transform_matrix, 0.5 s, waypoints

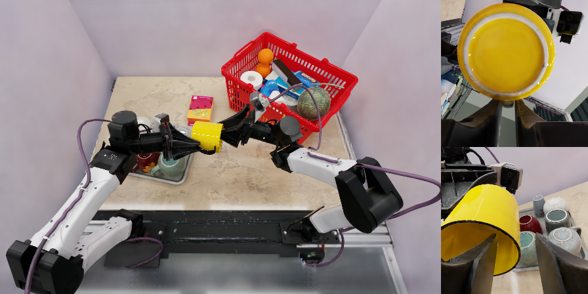R 270 12 284, 20 96 19, 94 -14 -31, 46. L 195 80 311, 25 -95 -20, 44 -8 90, 14. Camera -108 11 855, 48 0 -88, 0 -100 0
right matrix: 0.271 0.941 0.204 0.270 -0.239 -0.140 0.961 0.012 0.933 -0.309 0.187 0.284; gripper: 0.046
left matrix: 0.863 0.438 0.252 0.195 0.315 -0.075 -0.946 0.080 -0.395 0.896 -0.203 0.311; gripper: 0.014

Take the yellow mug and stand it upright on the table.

right matrix: 0.272 0.940 0.207 0.272 -0.233 -0.145 0.962 0.012 0.934 -0.310 0.180 0.282; gripper: 0.042
left matrix: 0.862 0.444 0.245 0.195 0.312 -0.082 -0.947 0.080 -0.401 0.892 -0.210 0.312; gripper: 0.000
